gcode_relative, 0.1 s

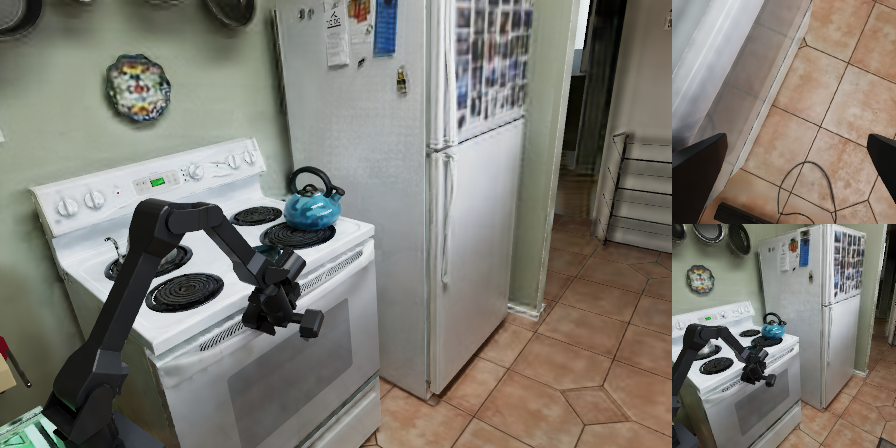R 461 14 -89, 37 12 -92, 26 -96 -2, 86. Camera -159 -583 536, 76 53 -38, 55 -83 -7

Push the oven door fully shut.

G91 G1 X0.5 Y2.4 Z0.2 A0.0 B0.0 C0.0 S85.7
